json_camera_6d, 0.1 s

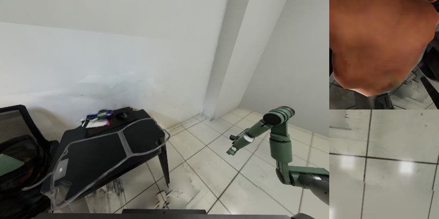R 448 266 624, -1 69 73, 75 -48 46, 75. L -751 395 525, 22 77 60, 31 -64 70, 62. Base. Camera 536, 0 -87 -50
{"right": {"position": [0.448, 0.266, 0.624], "rotation": [-0.660, -0.550, 0.512, 0.751, -0.476, 0.458], "gripper": 0.075}, "left": {"position": [-0.751, 0.395, 0.525], "rotation": [-0.925, -0.026, 0.378, 0.306, -0.641, 0.704], "gripper": 0.062}, "base": [0.000, 0.000, 0.000]}

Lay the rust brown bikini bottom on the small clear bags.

{"right": {"position": [0.448, 0.266, 0.624], "rotation": [-0.660, -0.549, 0.512, 0.751, -0.476, 0.458], "gripper": 0.075}, "left": {"position": [-0.751, 0.393, 0.523], "rotation": [-0.925, -0.025, 0.379, 0.306, -0.640, 0.705], "gripper": 0.056}, "base": [0.000, 0.000, 0.001]}
